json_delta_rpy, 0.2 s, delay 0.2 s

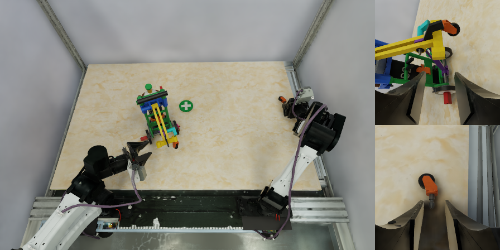R 475 -490 18, 95 16 -27, 17 -99 0, 31. L 184 135 162, 46 -86 -22, -63 -15 -76, 44. Camera -158 -46 946, 49 4 -87, 1 -100 -4

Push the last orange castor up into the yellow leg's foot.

{"right": {"position": {"x": 0.0, "y": -0.3, "z": 0.1}, "grip": 0.34}}
